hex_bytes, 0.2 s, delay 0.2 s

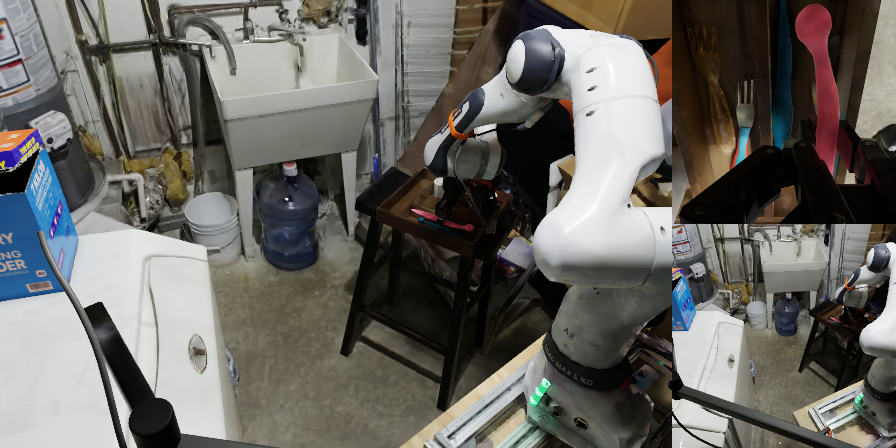R 299 911 1178, -13 99 7, -58 -2 -82, 20. Camera 756, 0 62 78, 100 0 0

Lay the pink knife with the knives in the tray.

81380085D800800800FFB
